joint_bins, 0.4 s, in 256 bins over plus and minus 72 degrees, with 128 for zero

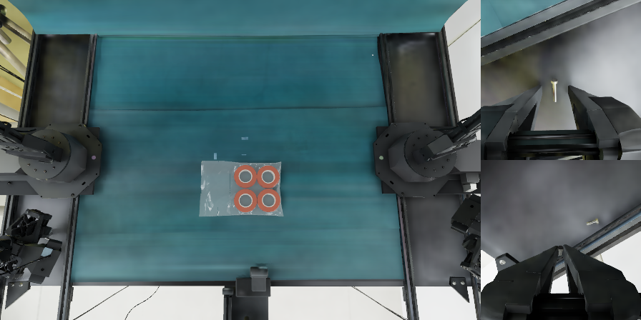R joints 110 -13 53 4 45 147, -218 -560 48, -6 -7 -100, 76 -64 0, 4. L joints -97 -8 59 0 38 -77, -208 496 6, 0 1 -100, -93 36 1, 27. Camera -155 -6 781, 20 0 -98, 0 -100 0

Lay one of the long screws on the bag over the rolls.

97 119 125 129 143 86 0 128 126 127 128 131 129 0
